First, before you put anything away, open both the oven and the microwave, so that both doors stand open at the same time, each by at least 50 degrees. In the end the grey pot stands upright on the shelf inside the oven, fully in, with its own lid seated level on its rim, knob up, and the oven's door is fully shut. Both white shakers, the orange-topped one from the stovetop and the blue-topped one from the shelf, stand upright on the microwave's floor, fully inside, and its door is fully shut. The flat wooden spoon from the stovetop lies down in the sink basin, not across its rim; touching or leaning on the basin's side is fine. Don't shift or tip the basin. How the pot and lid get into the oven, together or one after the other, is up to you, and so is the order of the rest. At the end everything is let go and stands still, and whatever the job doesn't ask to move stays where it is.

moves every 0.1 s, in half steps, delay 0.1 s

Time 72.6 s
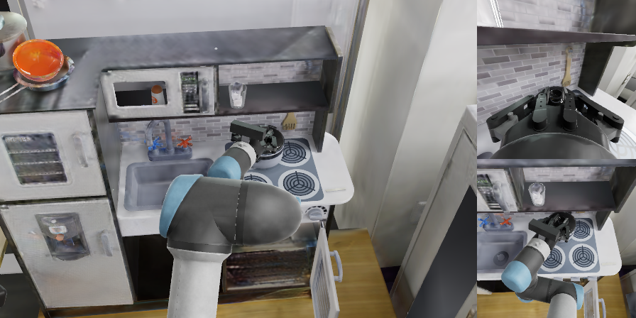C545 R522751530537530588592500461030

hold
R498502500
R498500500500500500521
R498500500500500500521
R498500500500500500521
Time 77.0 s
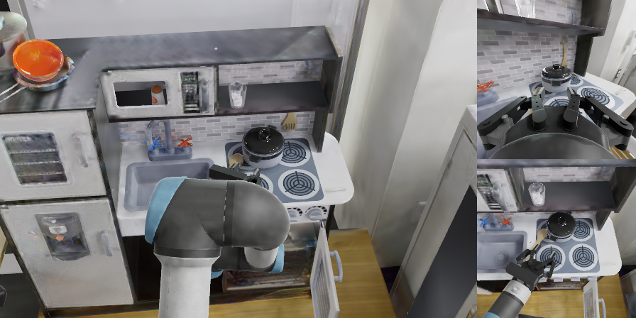C545 R510759501537525590592500462051

R539524593
R527516562
R510504520
hold
hold
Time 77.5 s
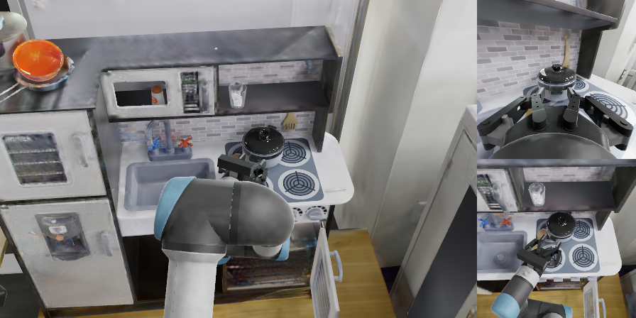C545 R514762513537525590592500462051

hold
R502500500502500500460
R502500500502500500460
R502500500500500500460
R502498500500500500466
R502500500500500500470
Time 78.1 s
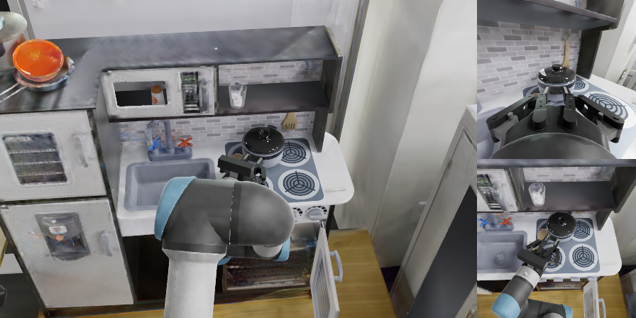C545 R514763513537525590592500462030

R502500500500500500470
R500490498500500500470
R500480498
R502464486
R504454474
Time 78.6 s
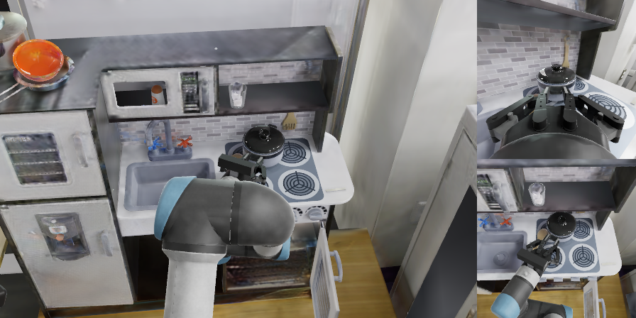C545 R514761513537525590592500462030

R504462476
R502478490
R500492500
R500492500
R500492500
R500492500
R500494500
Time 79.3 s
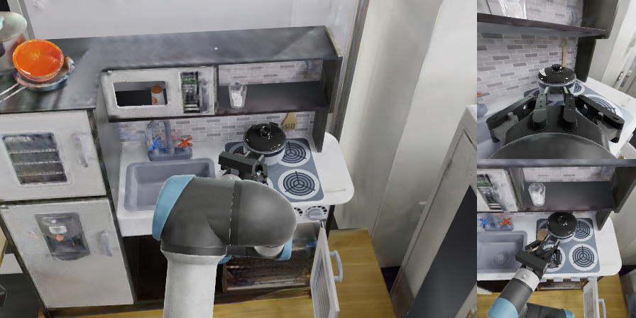C545 R515756510537525590592500462030

R500496500
hold
hold
R504500484500504500490
R513506442498514500490
R528512384498530502490
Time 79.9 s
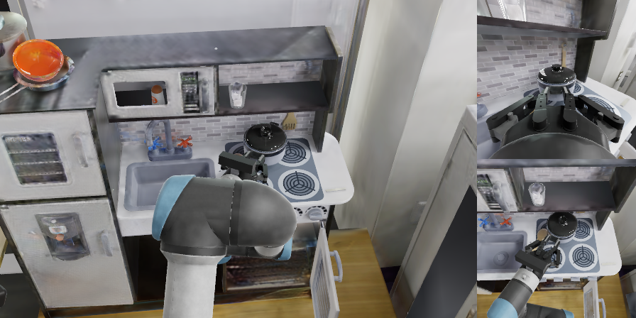C545 R516756508538525589592500460030

R540512325498544502490
R545506285498552502490
R545496265500552500490
R541486271502548498490
R533482308504540496490
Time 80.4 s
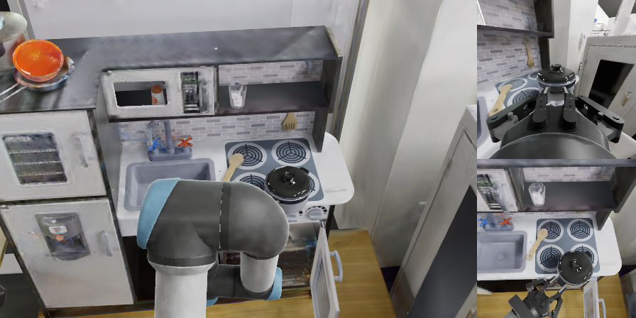C545 R525757466566526570573500431030

R520484370502526498490
R507492442500512498490
R500498486
hold
hold
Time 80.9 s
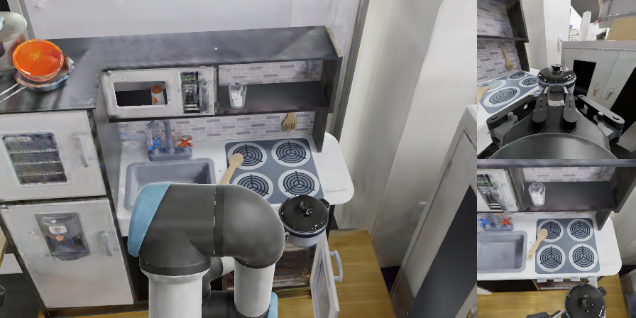C545 R529755444577524559561499421030

R498504500
R498504500
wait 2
R498514504500498500490
R496544512500496502490
R494590520500492502490
R494632520500488502490
R492662512500484500490
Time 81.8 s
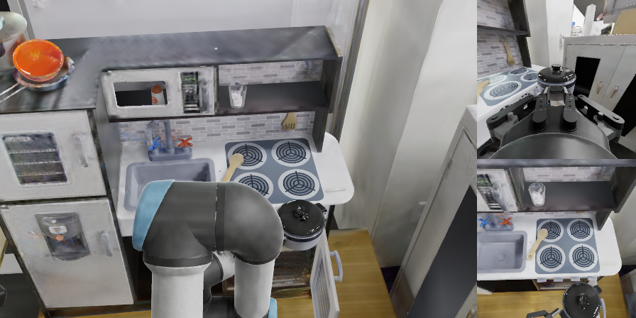C545 R528765446574525562564500423030

R490676496500484500490
R490674480500484500490
R490656466500486500490
R491624464500488498490
R494580472500494498490
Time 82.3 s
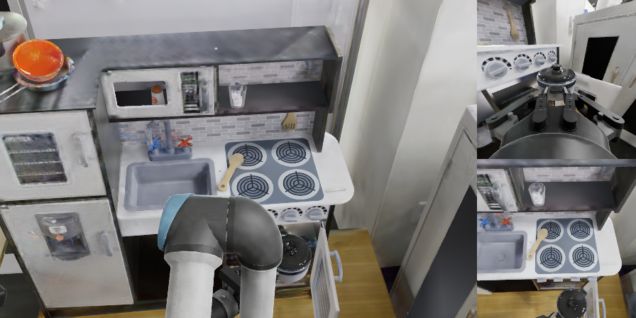C545 R525801444566524571573500432030

R500536486
R502510496
hold
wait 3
R500508516500496500490
R495526560498488502490
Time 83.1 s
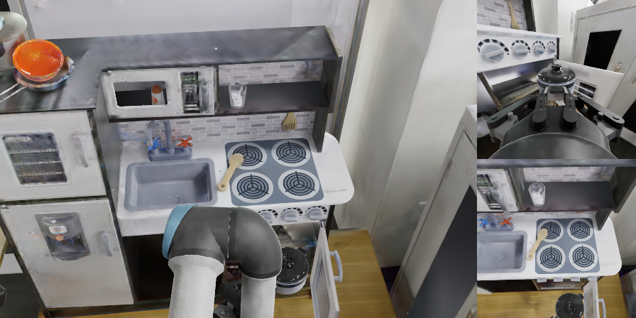C545 R525809441565524572574500433030

R492550620498474502490
R490566670498464502490
R495568694500458500490
R497558696500456500490
R502544676500458500490
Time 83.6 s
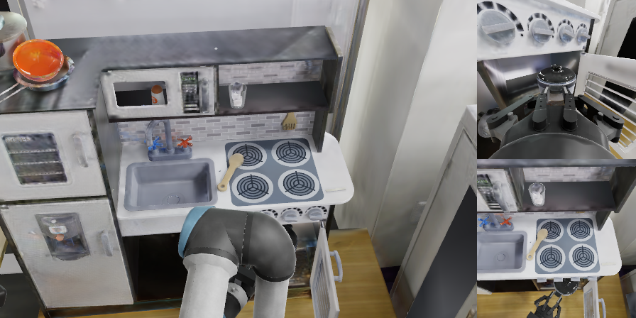C545 R523820472546525585588500452030

R506530640500466498490
R507516588502478498490
R505508540502490498490
R502502510
hold
